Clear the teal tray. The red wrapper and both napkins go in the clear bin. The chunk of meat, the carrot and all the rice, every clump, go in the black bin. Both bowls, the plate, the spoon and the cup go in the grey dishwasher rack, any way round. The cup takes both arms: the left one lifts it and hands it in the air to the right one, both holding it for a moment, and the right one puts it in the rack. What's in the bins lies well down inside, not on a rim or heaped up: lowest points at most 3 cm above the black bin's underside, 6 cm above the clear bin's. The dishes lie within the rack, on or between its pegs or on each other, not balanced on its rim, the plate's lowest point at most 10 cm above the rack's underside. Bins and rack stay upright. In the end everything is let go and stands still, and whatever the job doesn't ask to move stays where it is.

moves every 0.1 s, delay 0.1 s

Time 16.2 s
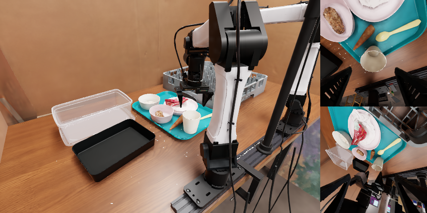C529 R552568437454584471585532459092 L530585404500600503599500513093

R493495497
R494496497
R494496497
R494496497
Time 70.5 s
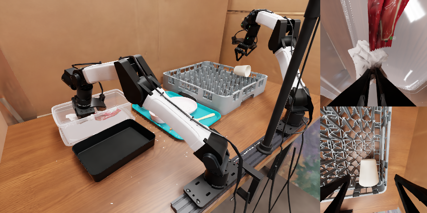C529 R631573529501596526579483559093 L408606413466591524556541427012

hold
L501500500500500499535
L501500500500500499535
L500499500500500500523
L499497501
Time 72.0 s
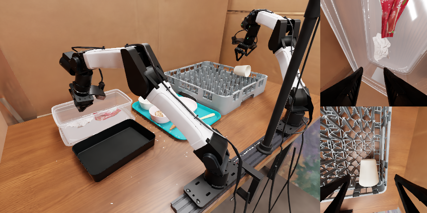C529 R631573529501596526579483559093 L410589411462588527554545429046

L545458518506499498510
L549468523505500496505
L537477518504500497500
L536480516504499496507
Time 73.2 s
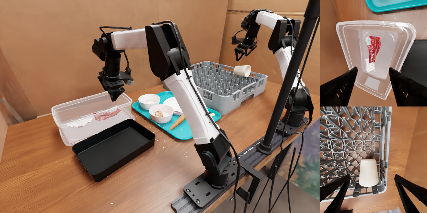C529 R631573529501596526579483559093 L443580422477594526561535429069

L541482514503498495508
L548482515502498494500
L538481514503498496500
L537481514503498496506
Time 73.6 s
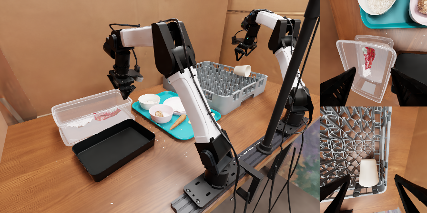C529 R631573529501596526579483559093 L454580426483596524564529429076

L540482513502497496506
L547481515501497495500
L537480514503498497500
L535478514503497498506
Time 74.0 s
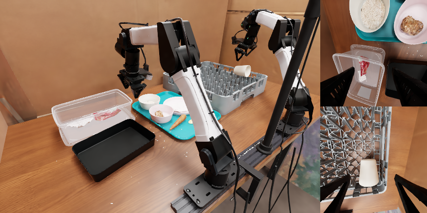C529 R631573529501596526579483559093 L466581429490598520566522428081

L537478515503497498506
L543477517502497497500
L533476517504498499500
L531480517503497500500
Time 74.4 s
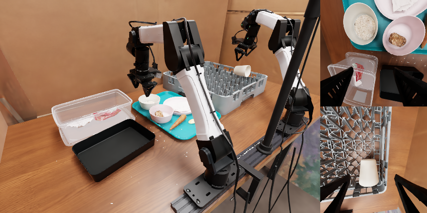C529 R631573529501596526579483559093 L477581433494599516567515428087

L535487515501496498500
L541491517500496498500
L532493516501497499500
L530501514500497498506
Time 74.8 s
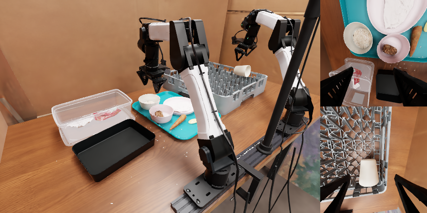C529 R631573529501596526579483559093 L488579436497599514569513428087

L531509513498496498506
L536515514497496497500
L531512511497497498500
L530516510497497498500
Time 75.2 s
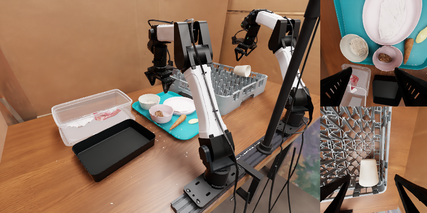C529 R631573529501596526579483559093 L497582440499599512570510429092

L529521509497497499500
L534528509495497498500
L528524507496498499500
L527525506496497499500
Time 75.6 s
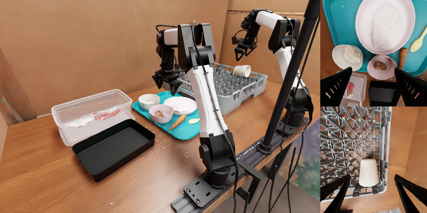C529 R631573529501596526579483559093 L506588443500600508571506430092

L526523507497497499500
L527524507497497499500
L526524506496498499500
L520517503497498499500
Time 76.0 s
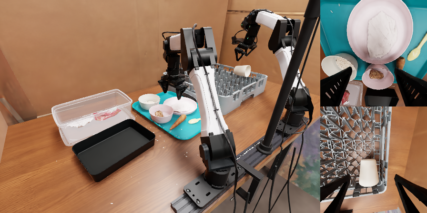C529 R631573529501596526579483559093 L513594445501600505572503430092

L516514504
L515511504
L516512503498499500500
L516512501
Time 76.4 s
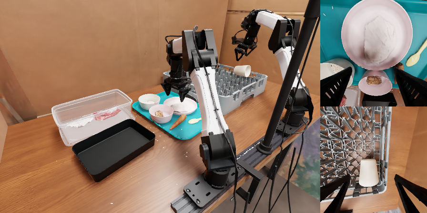C529 R631573529501596526579483559093 L516598447502600504573502431092

L514511502
L512507503
L512506504
L512508504499499500500
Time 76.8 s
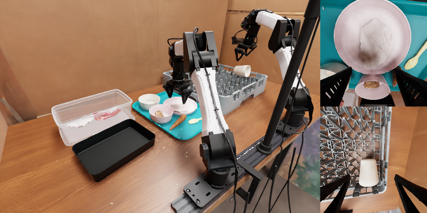C529 R631573529501596526579483559093 L519601447502600502573500432092

L511507503
L508504503
L507500504
L506498504
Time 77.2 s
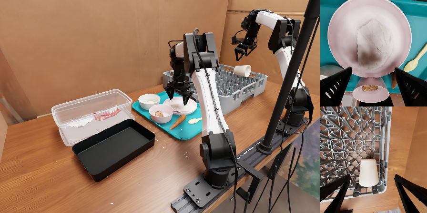C529 R631573529501596526579483559093 L520603447502600500573498432092

L506498504
L506498504
L506498504
L504498504
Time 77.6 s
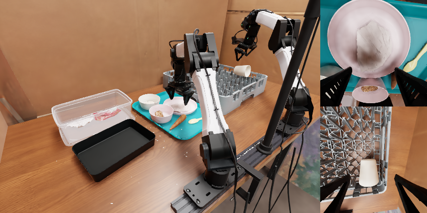C529 R631573529501596526579483559093 L521603447502600500573498432092

L501498503
L499499502
hold
hold
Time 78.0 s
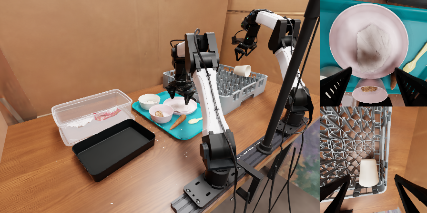C529 R631573529501596526579483559093 L522602448502600501573499432092

L497509501500506500500
L495517501500512500500
L495516498499511500500
L496520492497509500500
L497521491497507500500
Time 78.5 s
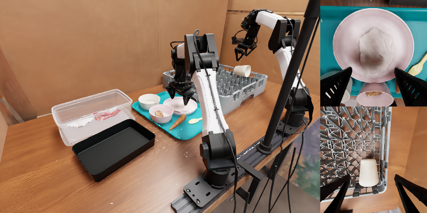C529 R631573529501596526579483559093 L522605450502600504569502427092

L498522490496505499500
L498521490496505499500
L498518490496504499500
L498517490496503500500
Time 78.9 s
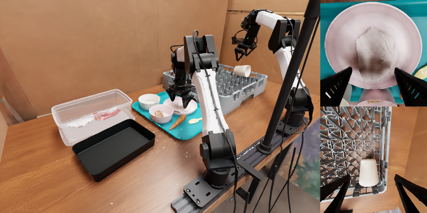C529 R631573529501596526579483559093 L522609450502600504566502425092

L498516490497502500500
L498517490497502500500
L498517489496502499500
L498513490496502499500
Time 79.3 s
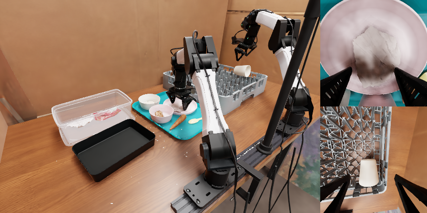C529 R631573529501596526579483559093 L522612450502600504565502424092

L498511490496502499500
L497509491497502500500
L497507491497501500500
L497507491497501500500
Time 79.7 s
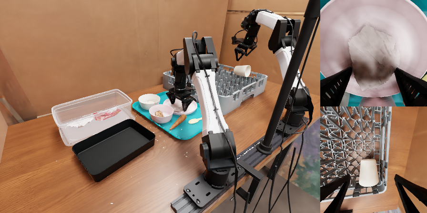C529 R631573529501596526579483559093 L522613450502600504565501424092

L498507490497501500500
L498506492
L498504494
L498504494
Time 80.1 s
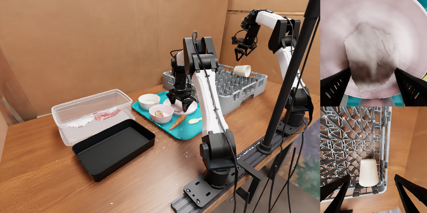C529 R631573529501596526579483559093 L522614449503600503564501424092

L498504494
L498504494
L498504494
L498504494
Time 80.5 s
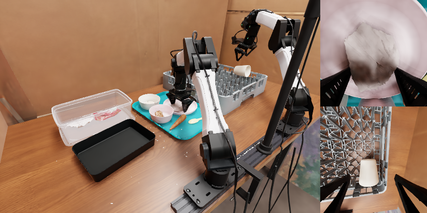C529 R631573529501596526579483559093 L522614449503600503564501423092

L498504494
L498503494
L498503495
L498503495
L498503495498501500460
L498503495498500500460
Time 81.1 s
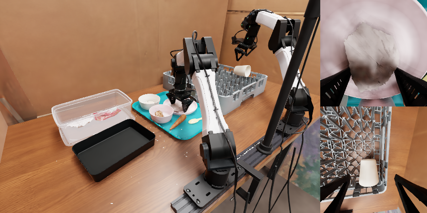C529 R631573529501596526579483559093 L522614449503600503564500423086

L497504496498500500460
L500508495497500500460
L500507496498500500460
L500509495497499500465
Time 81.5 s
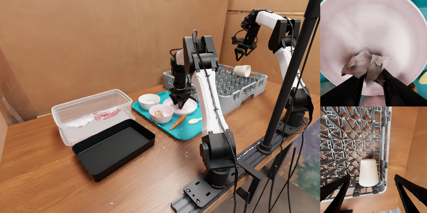C529 R631573529501596526579483559093 L522613449503600504564501423035

L500509495497500500466
L500509495497499500466
L500509495497499500490
L500499495497500500490
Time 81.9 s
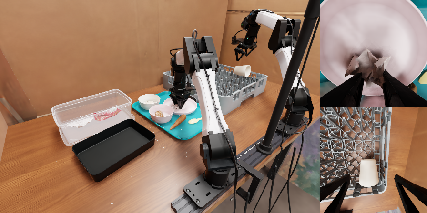C529 R631573529501596526579483559093 L522613449503600504564501423034

L500488495497500500490
L500472496
L501461497498499499476
L501454506502499499481
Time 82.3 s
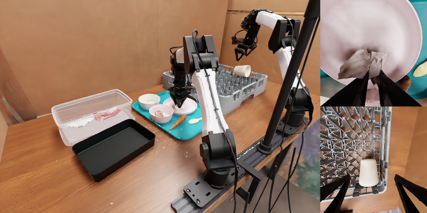C529 R631573529501596526579483559093 L521609446502600498563497423019

L500452515507499500481
L501467512506499500481
L501478509505499499490
L501483508505499499490
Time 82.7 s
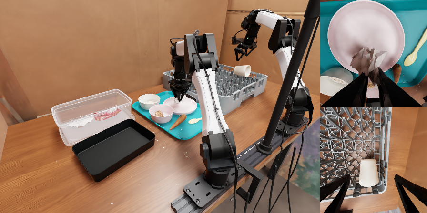C529 R631573529501596526579483559093 L521600447502600498563497423019

L502485507505499499490
L502485507505499499490
L502485507504499499490
L502485507504499499490
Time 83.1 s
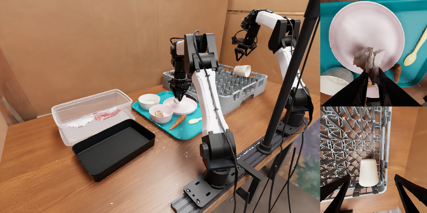C529 R631573529501596526579483559093 L521600447502600498563497423019

L502489505504500499490
L502494501
L501495500
L501495499
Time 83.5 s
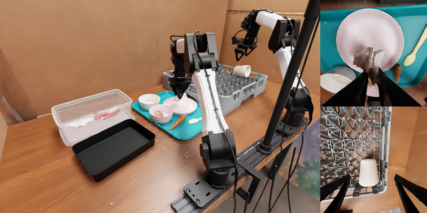C529 R631573529501596526579483559093 L521598449502600500563499423019

L500495499
L500495499
L500497499
hold
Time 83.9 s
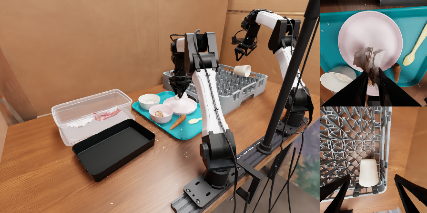C529 R631573529501596526579483559093 L521596449503600502563500423019

L500503498
L500503499
hold
hold
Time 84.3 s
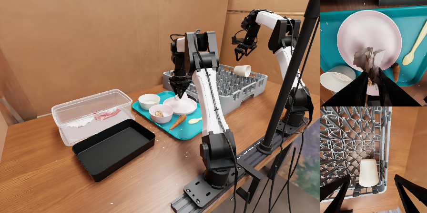C529 R631573529501596526579483559093 L521596448503600501563499423019

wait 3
R490504489500495500495 L488491497501500501490
R480507478500491499495 L477482493503500501490
R477504471500488498500 L471477492504500502490
R469494468503485498492 L468472490505501502490
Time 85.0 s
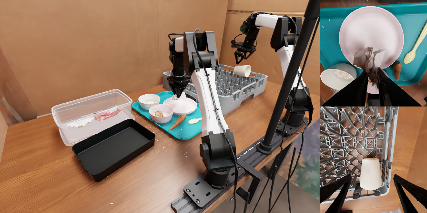C529 R630578526501597523577484562088 L518594448502600503565501424019

R467492468504484498492 L469472488504502502490
R468496465503484497500 L468474486503503502490
R476497474502487498500 L476481488502503502490
R477499474502487498492 L474480490503503503490
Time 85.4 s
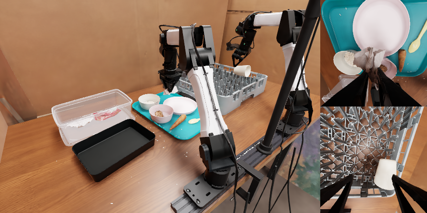C529 R619579516499597525566482573081 L507586444501600509566506425019

R476501473503486498492 L471479489504503503490
R471502467502484497500 L465476487504503503490
R477498474502487497500 L472480489503503503490
R479498476503487497491 L471482491504503504490
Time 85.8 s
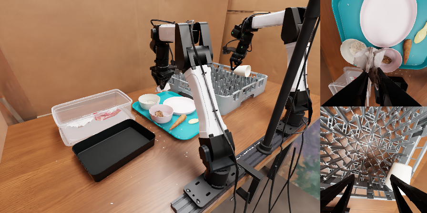C529 R611582507497597524555482582073 L497580441499599512566510426019

R478500475504486497491 L469482492506503504490
R474502469503484497500 L462481489506503505490
R479499475503487498500 L468484491505503504490
R481499476503488498492 L469490491505504505490
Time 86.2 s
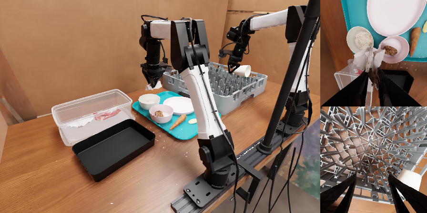C529 R604584499495597524542480589065 L486576437495599516566515426019

R479500475503487497492 L467494492505504505490
R475502470503484497500 L462495487505503506490
R480500477503487498500 L471498487503503504490
R481500476503488498493 L472500487502503504490
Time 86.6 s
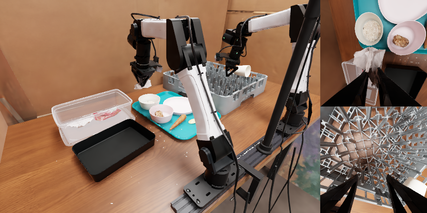C529 R596586491494597524528479593058 L474574434489597523565524428019

R479500474504487498493 L470501488502504505490
R474501468504485497500 L464500486503503506490
R480499476503488498500 L472500487502503504490
R480498476503488498494 L472499487501503505490
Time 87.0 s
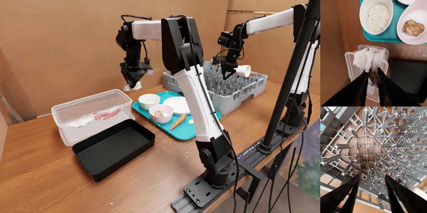C529 R589587483493597524514477596051 L463574430484595526563530429019

R479498474504487498494 L470499489502503506490
R473498467504485498500 L463500487502503507490
R480497475504488499500 L472502487501502505490
R480497475504489499500 L471503488500502505490
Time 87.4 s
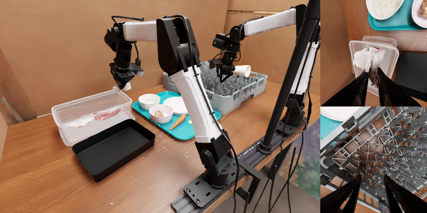C529 R580588474491597524500476597046 L451573426477593530561538430019

R479497473504488498500 L469505488500503505490
R473497468504486498500 L462506487500502506490
R480497475503490499500 L469507490500502505490
R481497476503490499493 L467510492499502505490
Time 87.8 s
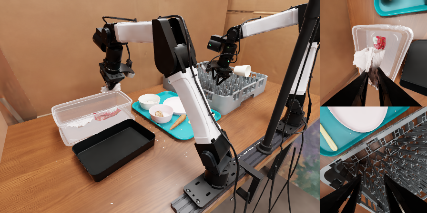C529 R572588465489596524486474596046 L441571421470590532558544432019

R479498474503489498493 L464512493499502505490
R473499469503487498500 L457514491499502506490
R478499477503490498500 L465515492498501504490
R478503479503490498500 L465514492498502504490
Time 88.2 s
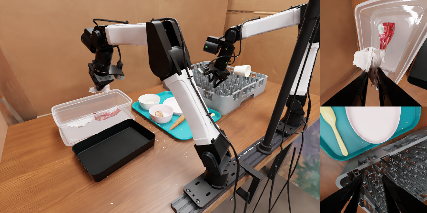C529 R565588456487596524473473592039 L430571418464587533556549433019

R476506478503488498500 L462513493498502505490
R471509473503486498500 L456513491498501507490
R475506480503489499500 L465515492498501505490
R476509482503488499495 L470516493497501503490
